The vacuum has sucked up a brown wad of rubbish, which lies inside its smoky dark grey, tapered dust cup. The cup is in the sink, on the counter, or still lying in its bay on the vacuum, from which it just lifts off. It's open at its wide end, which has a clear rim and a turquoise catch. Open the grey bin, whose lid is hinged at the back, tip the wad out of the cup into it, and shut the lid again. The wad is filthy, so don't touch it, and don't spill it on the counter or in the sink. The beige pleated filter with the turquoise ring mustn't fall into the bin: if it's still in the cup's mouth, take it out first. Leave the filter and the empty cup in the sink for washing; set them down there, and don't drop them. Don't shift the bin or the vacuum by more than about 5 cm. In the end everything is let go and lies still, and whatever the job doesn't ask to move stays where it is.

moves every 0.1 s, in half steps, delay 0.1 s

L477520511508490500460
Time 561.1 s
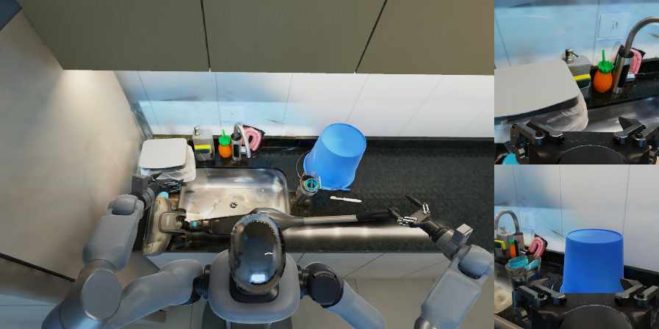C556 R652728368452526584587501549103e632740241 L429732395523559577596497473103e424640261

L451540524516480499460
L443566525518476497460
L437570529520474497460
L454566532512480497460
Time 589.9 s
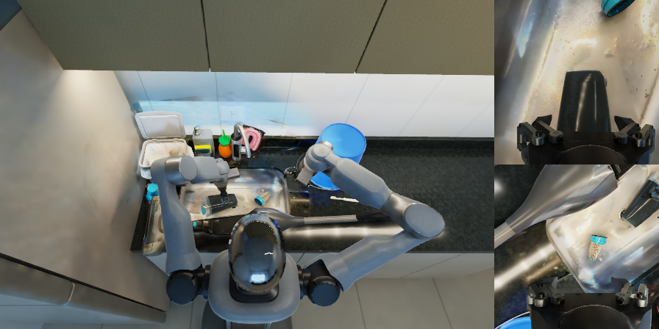C556 R557755400486597520417477551080e635678323 L476814410501600503532502405074e443667359

L469396512514500497486
L461394512518500497500
L458396510518502497500
L457396512520502497500e478434417
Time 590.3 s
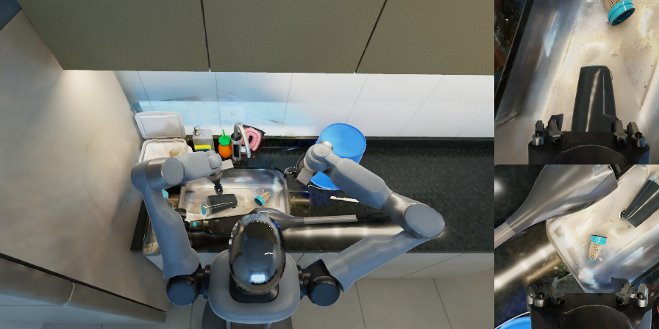C556 R557755400486597520417477551080e635678323 L469792414503599514531513406060e436654345

L457398512520500497500e484438415
L457398512518500499500
L457396512518500499500
L455396516520500497500
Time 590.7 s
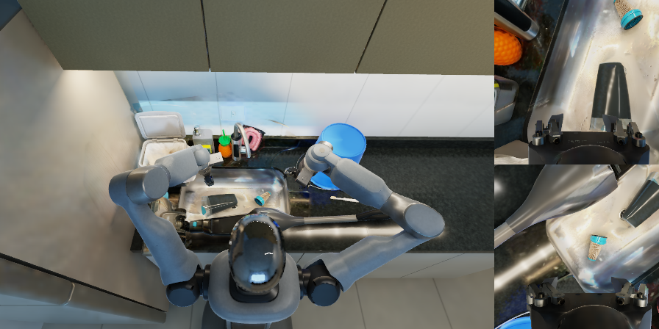C556 R557755400486597520417477551080e635678323 L460771417505596528531525408060e431643329

L455398518520500497500
L451400522518500501500e494472428
L449400525516502503500e503476438
L441402531514502505500
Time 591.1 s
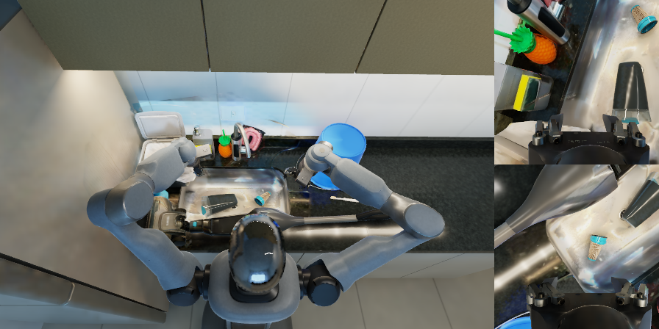C556 R557755400486597520417477551080e635678323 L450751421505592539530536412060e427638315

L440402535514500505500
L438404541514500505500
L436406541512500507500
L432408543512500509500
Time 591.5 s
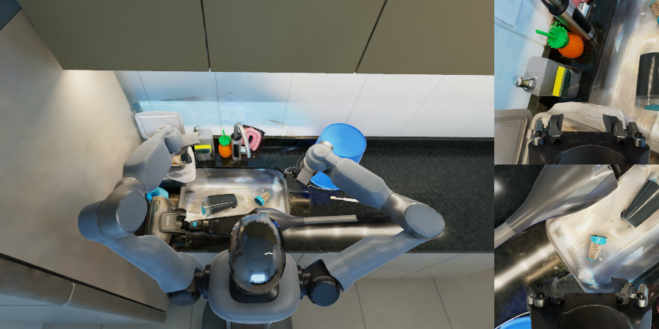C556 R557755400486597520417477551080e635678323 L438733428502588547527544414060e426636308

L432406545512502509500
L432408543510500509500
L432408543512500509500
L432414551512502509500
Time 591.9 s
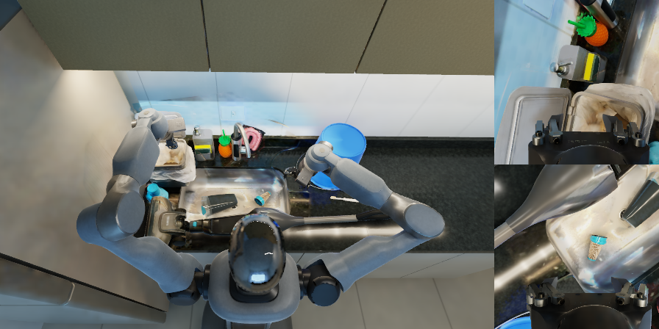C556 R557755400486597520417477551080e635678323 L425715436497585553522553418060e427637308

L429424558508502510500
L433448565506500510500
L439464571506500510500
L455482558502502508500
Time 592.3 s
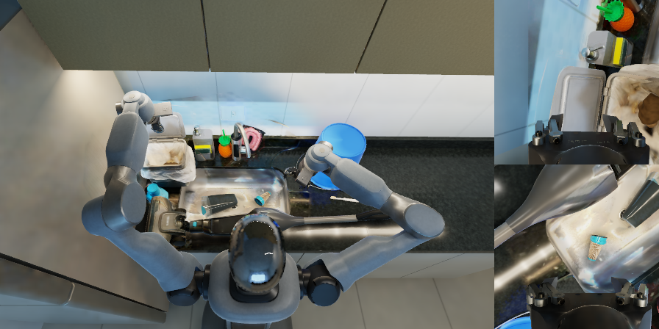C556 R557755400486597520417477551080e635678323 L412705449492582557516557420060e427639314

L466484546
L483488525
L494492510
L500496502
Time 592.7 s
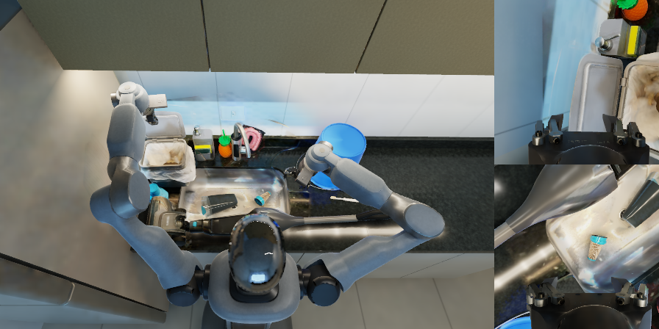C556 R557755400486597520417477551080e635678323 L408703454491581557515558420060e427641321

hold
hold
L497524520
L496548538
L495560528500500500479
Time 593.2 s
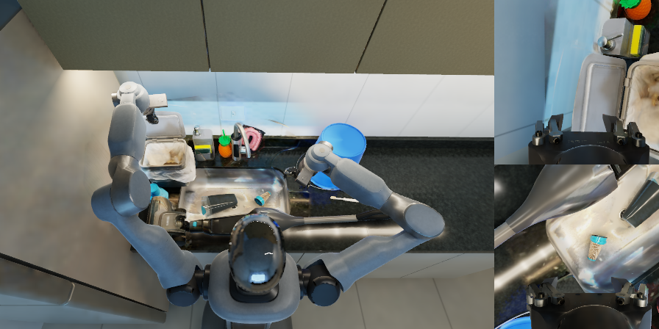C556 R557755400486597520417477551080e635678323 L407707458491581557515558420060e426642323

L495550514502500500480
L500526462502502500474
L504510416504502502484
L507512396510502502486
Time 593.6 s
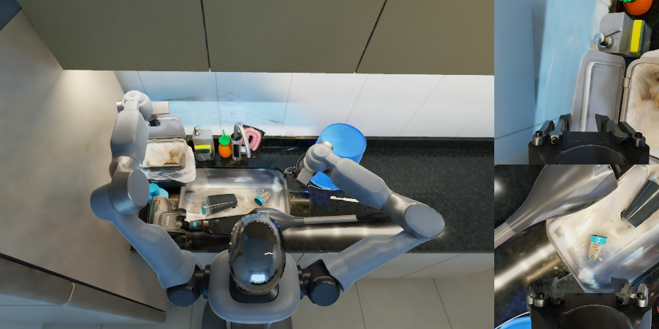C556 R557755400486597520417477551080e635678323 L407712453490579561513561422031e423642317

L513530395512506501493
L515554397516508501500
L517562403522508501500e474500387
L520580409522510499500e471510403
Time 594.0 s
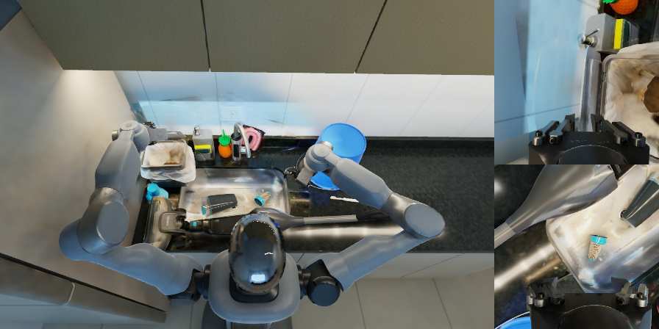C556 R557755400486597520417477551080e635678323 L408717435491568573509573432024e417639295

L518586417522510499500
L516590427522510499500
L517586437520508499500
L513576443518508499500
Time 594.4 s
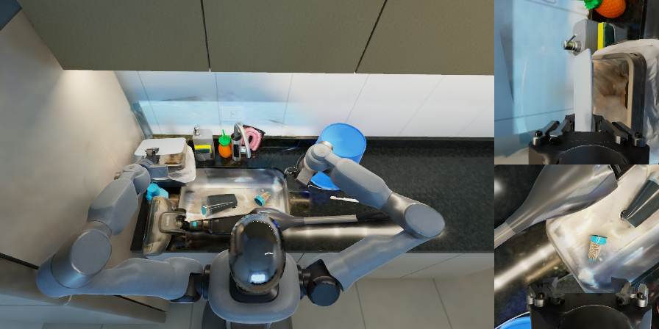C556 R557755400486597520417477551080e635678323 L409732422496554584503584446024e410643281

L511564447516508499500
L509530443512504497500
L507504440506502496500
L505470438502500498540
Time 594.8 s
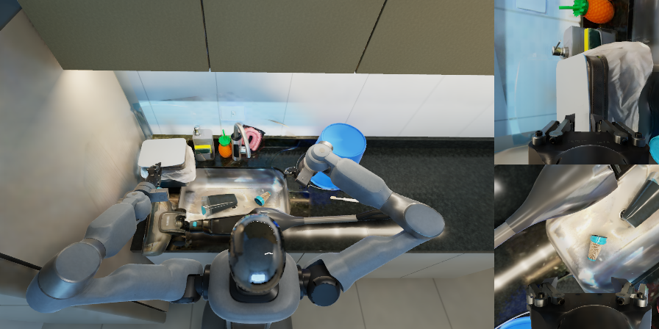C556 R557755400486597520417477551080e635678323 L411739411500546589502589454024e408646273

L503456432500498500540
L503456444502500500540
L502468456500500500540
L499484476500500500538
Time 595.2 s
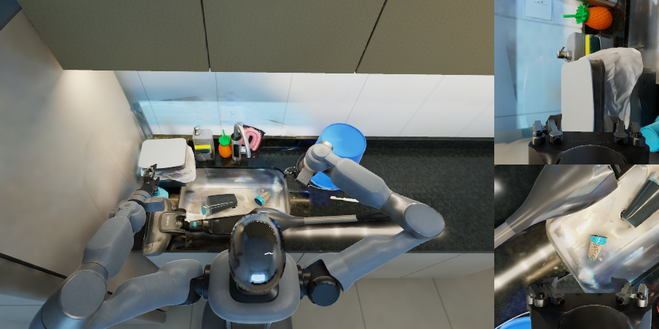C556 R557755400486597520417477551080e635678323 L411731400499546589502589454077e416644260

L500494492502500500525
L502502498500500498511
hold
hold
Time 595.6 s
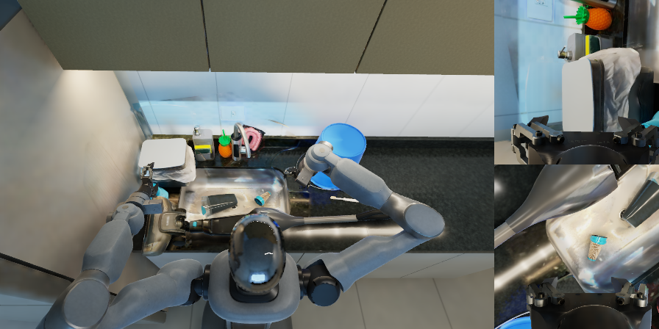C556 R557755400486597520417477551080e635678323 L411731399500546589502589454102e419644256

hold
hold
hold
hold
